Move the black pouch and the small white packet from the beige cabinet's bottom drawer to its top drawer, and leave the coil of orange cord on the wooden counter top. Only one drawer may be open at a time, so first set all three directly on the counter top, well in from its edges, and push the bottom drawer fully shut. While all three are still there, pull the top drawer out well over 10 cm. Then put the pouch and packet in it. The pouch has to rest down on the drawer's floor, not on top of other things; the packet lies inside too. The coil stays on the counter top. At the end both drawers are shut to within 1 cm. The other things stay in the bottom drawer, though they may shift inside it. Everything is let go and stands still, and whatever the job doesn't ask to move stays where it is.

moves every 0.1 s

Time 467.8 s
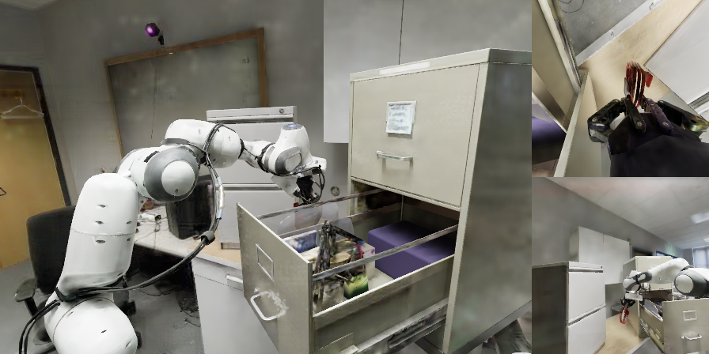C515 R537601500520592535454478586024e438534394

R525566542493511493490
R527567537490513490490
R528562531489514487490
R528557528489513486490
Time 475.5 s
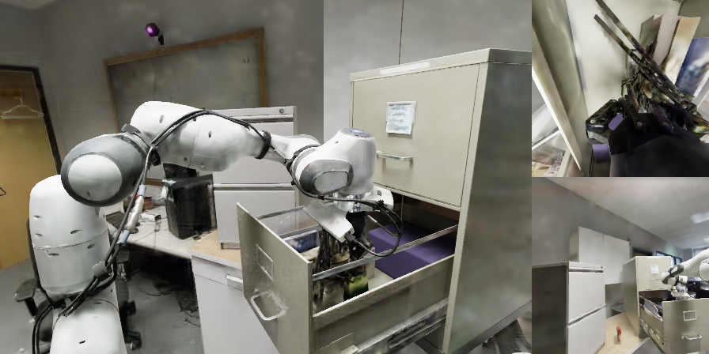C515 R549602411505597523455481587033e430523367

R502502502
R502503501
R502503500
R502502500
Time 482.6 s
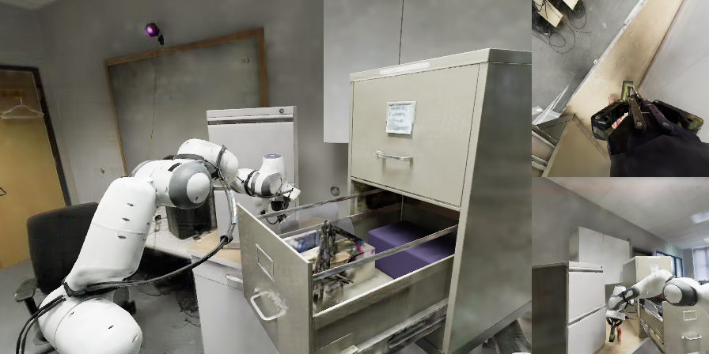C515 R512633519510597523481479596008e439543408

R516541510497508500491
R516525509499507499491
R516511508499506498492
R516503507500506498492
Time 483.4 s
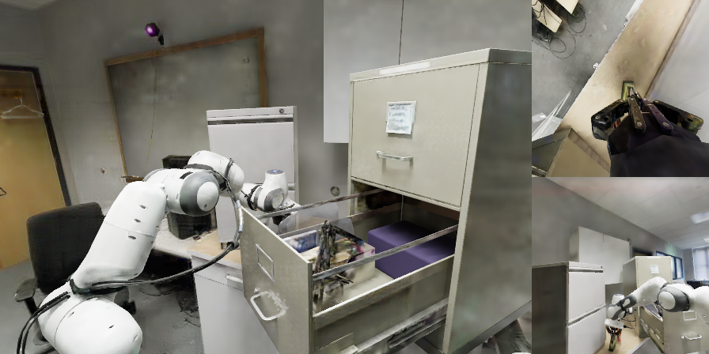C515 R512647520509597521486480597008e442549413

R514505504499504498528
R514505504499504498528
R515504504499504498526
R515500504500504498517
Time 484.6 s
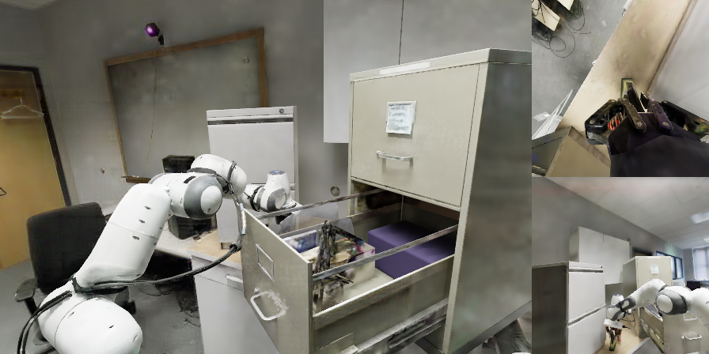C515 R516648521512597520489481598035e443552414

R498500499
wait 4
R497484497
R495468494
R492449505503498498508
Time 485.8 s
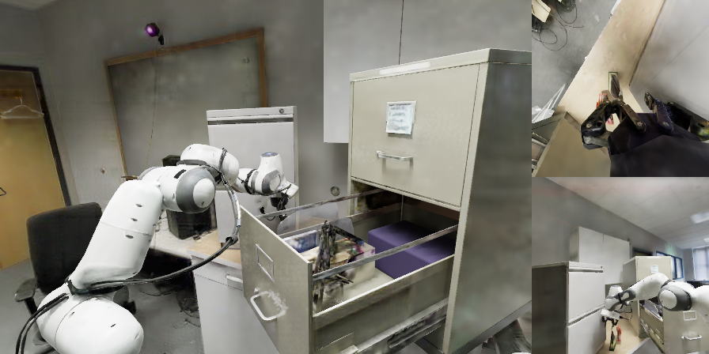C515 R513627529516595527483475595053e439547412

R496453496504486492505
R503446468502484491507
R506437447500482490500
R505436428498482491500
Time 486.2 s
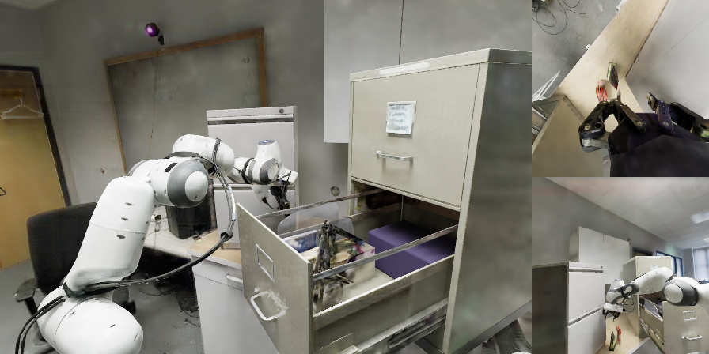C515 R516612525520593531469476592061e436540405

R503439416497482491500
R499444410495483492500
R496449408494484492500
R495452408494484493500
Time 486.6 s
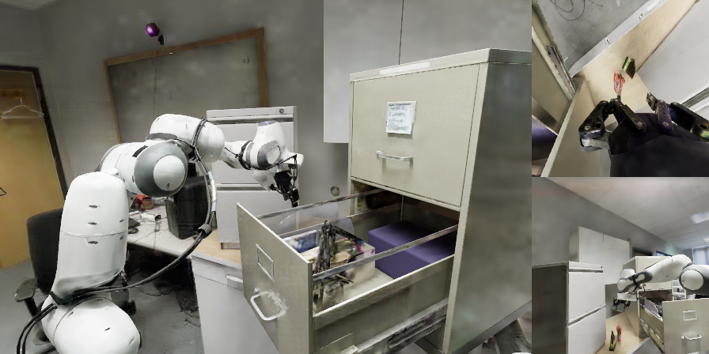C515 R520593502524592530455483588061e430528389

R495454409494484493500
R497456408493483493500
R498457409493482492500
R499460409493481493500
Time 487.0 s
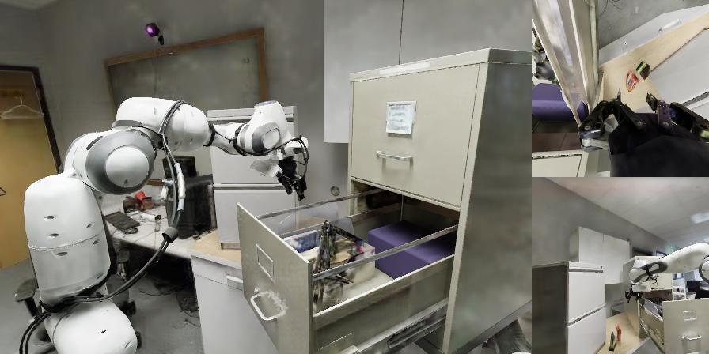C515 R523578477526593527443492582061e421522374

R499462410493481493500
R501467409492479494500
R502472409492478494500
R503485408490475496500
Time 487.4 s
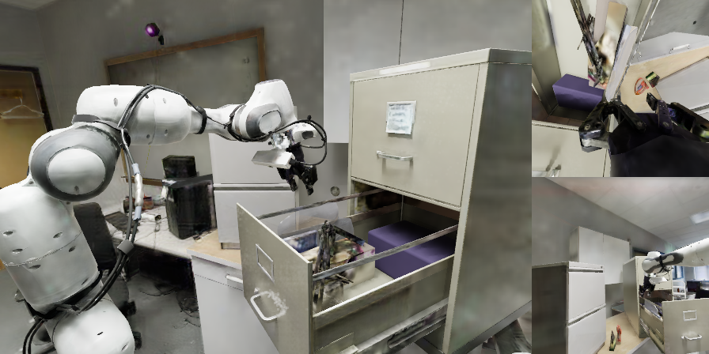C515 R525567451527593524429502571061e413519362

R504497408488472498500
R506519415487471500500
R508535423487471501500
R509552444490476501500
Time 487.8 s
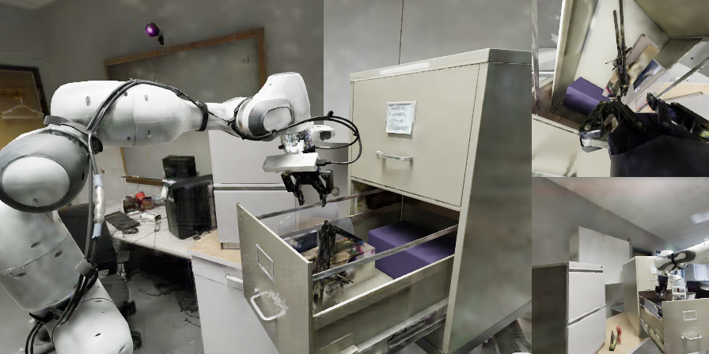C515 R529570424520596517415509551061e410519355

R508562462492480501500
R506557482495486500500
R507548494497490498500
R506530501499493497500
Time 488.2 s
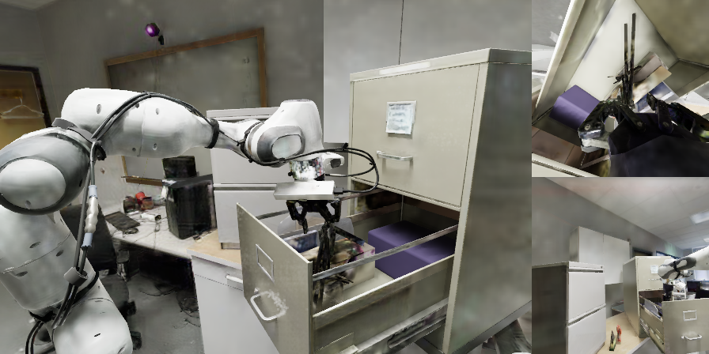C515 R530587417515598513409508541061e412519355

R505515502500494496500
R505505501501495496500
R504500501502496496500
R504500501502496496500
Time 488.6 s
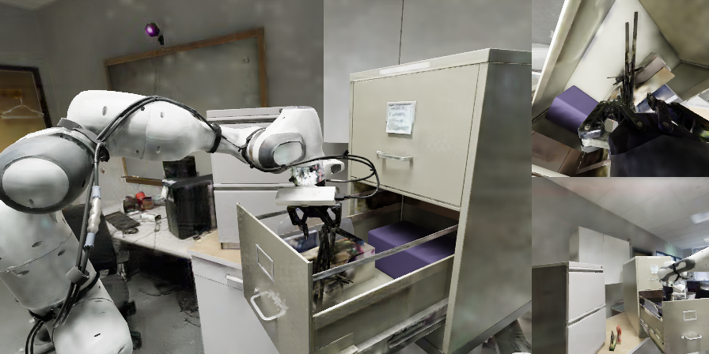C515 R531589417515598512409509540061e412519356

R503500501502496497500
R501501500501497498500
R499500500
hold
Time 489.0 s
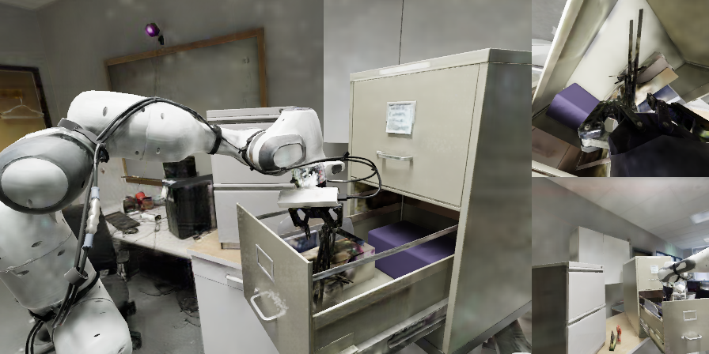C515 R532589417517598513408511537061e412519356

R498499501
R498499501
R498499501
hold
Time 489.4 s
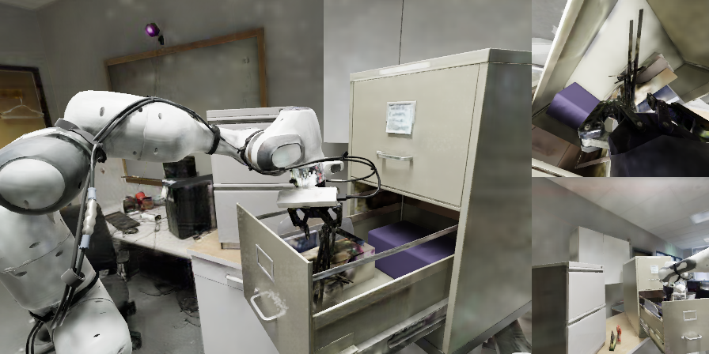C515 R531589417517598514408511537061e411519355

hold
hold
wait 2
R503512503
R505524506
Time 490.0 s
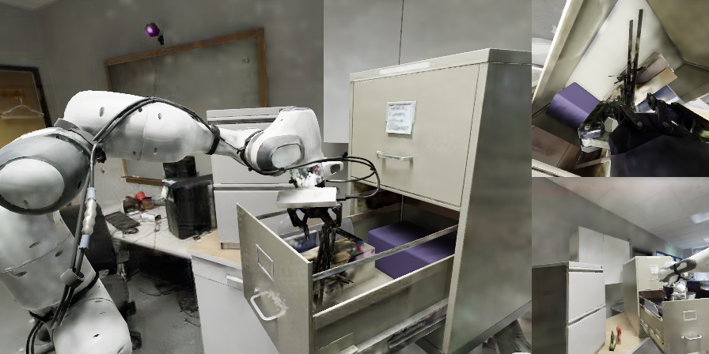C515 R531590417517598514408511537061e411519355

R508533507
R510538509
R510534508
R510528507
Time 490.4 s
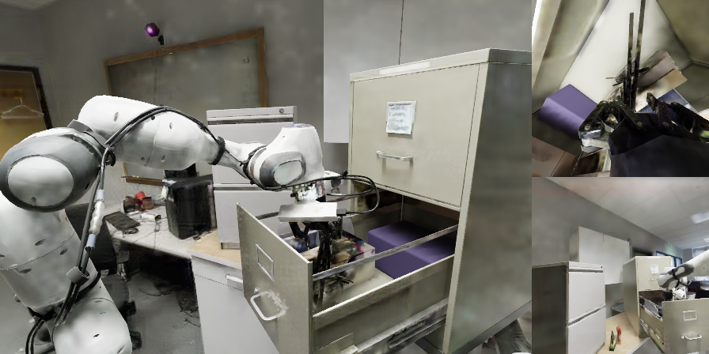C515 R532599419517598513408511537061e413519357

R509521505
R509517504
R508512503
R507507503
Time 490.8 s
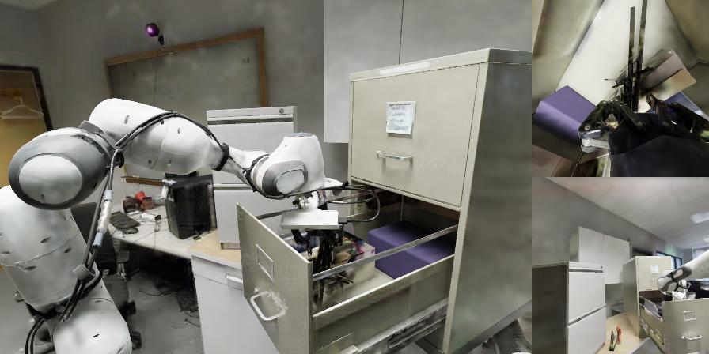C515 R533604419517598513408511537061e415519359

R506504502501500500460
R505503502501500500460
R505503502501500500460
R505503502501500500460
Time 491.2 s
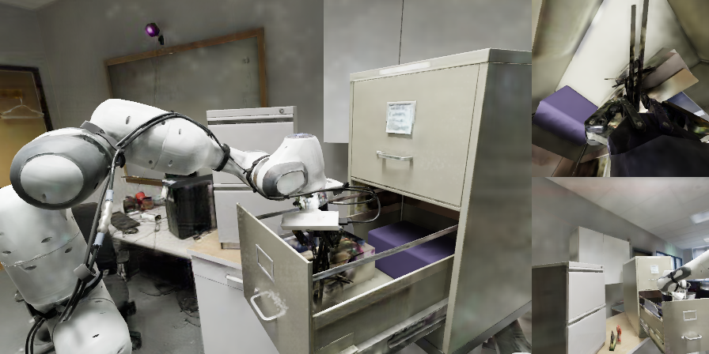C515 R534604420518597514408511538034e415519359

R504503501501500500462
R503503501500500500468
R503503501500500500468
R503503501500500500468
R503503501
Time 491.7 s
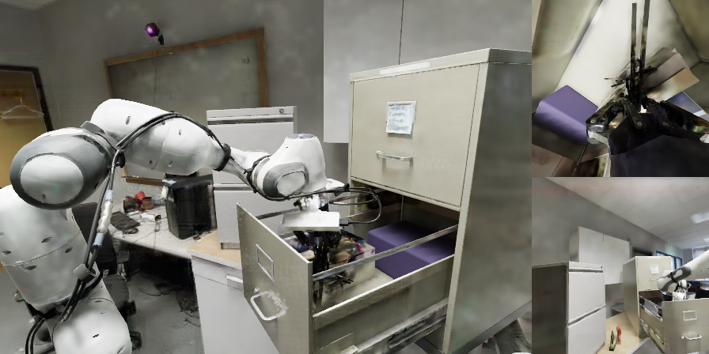C515 R534604420518597515408511538031e416519359

R503503501
R503503501
R502503501
R502503501
R502503501
R502503501
R502489501
R502475501
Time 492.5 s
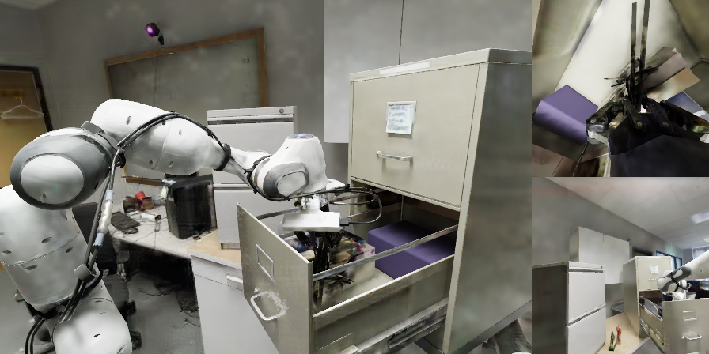C515 R534604420518597515408511538031e416520359

R512467505499499499490
R520460509498499498490
R536465516497498496490
R549473522496497495490
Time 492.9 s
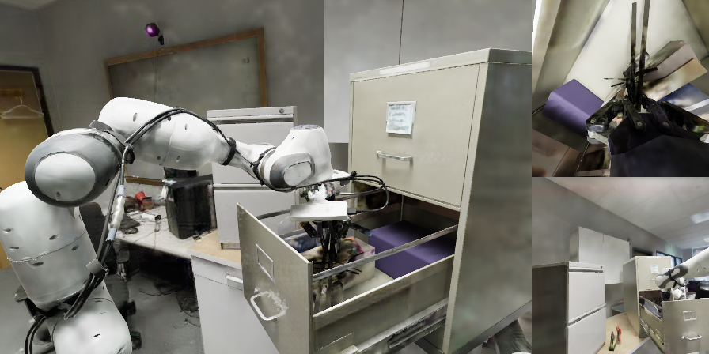C515 R540599422520597515408514537031e418520361

R559482526495497494490
R565488529494497494490
R563492529495497494490
R560494527496497494490
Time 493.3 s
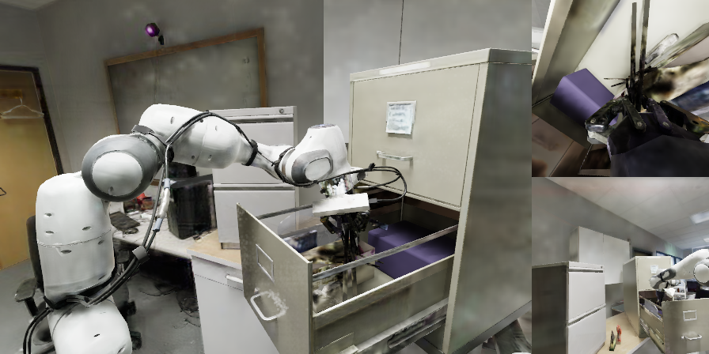C515 R558600429526596510408522533031e431524374

R543500520497498495490
R529504512499499496490
R515507506
R506507501
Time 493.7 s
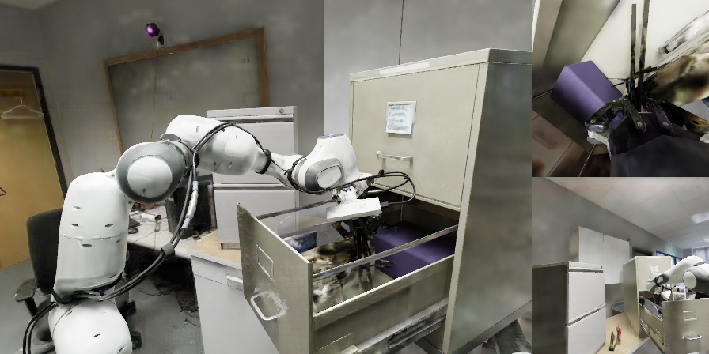C515 R567605434530595508409526531032e439529381

R500501498
R498501497
R496500497500500502522
R496500497500500502522
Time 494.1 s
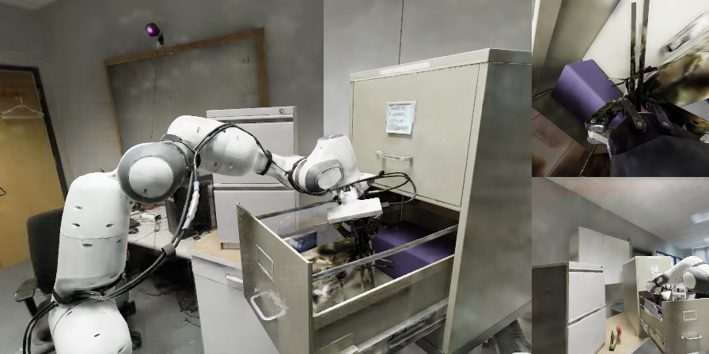C515 R568606434531595508409527531035e439529381

R495500497500500502522
R495498497501501501515
R494496498501500502505
R493496499
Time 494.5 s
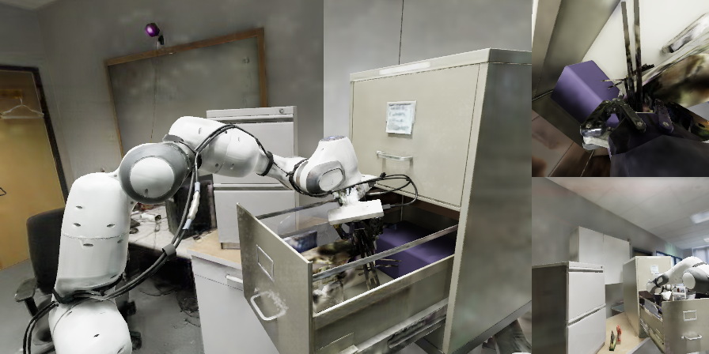C515 R569606433531595508409527531054e439529381

R493496499
R493496499
R494496499
R496496500
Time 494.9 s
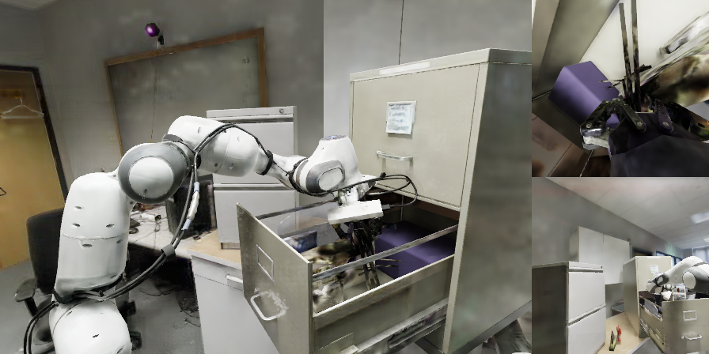C515 R567606433529595508408525531053e439529381

R498496500
R499497500
hold
hold
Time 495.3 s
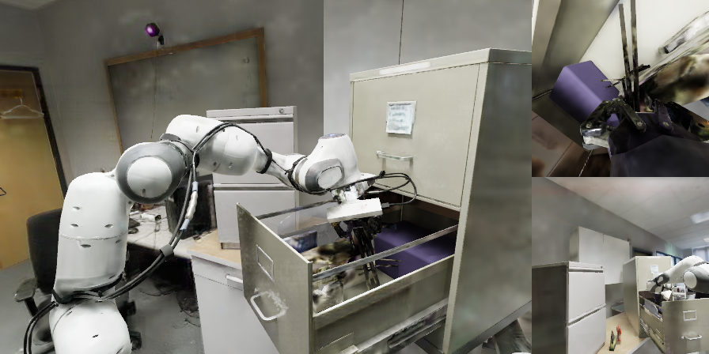C515 R567605433529595509408525531053e438528380

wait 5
R496487495501503501500
R490475490501505502500
R477469475503516508500
R466466462505527512500
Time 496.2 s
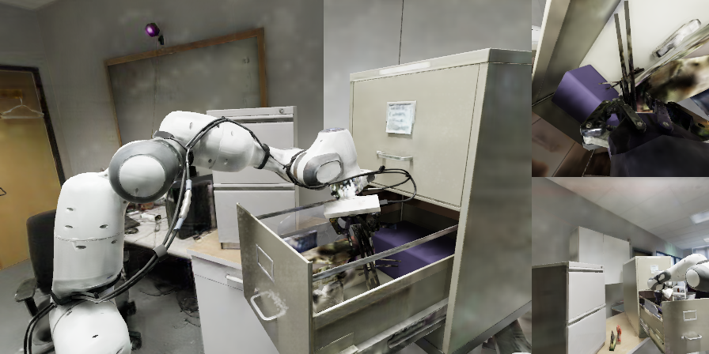C515 R563601430525596508409521537053e436527377

R460474452507537516492
R457483448507543518492
R454495448508546520490
R452502450508547521500
